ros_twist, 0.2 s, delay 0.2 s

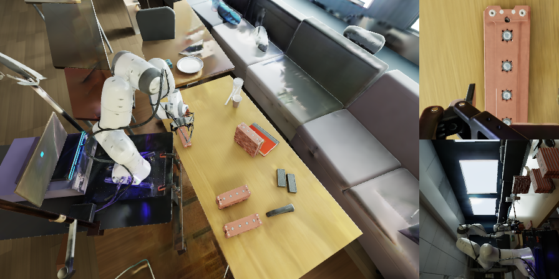R 264 302 57, 5 -22 -98, -97 -26 1, 89. Camera 379 -481 1173, 6 53 -84, 100 -10 1

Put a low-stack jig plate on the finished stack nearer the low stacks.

twist: {linear: {x: 0.000, y: 0.004, z: 0.002}, angular: {x: 0.00, y: 0.00, z: 0.00}}
gripper: {position: 0.089}
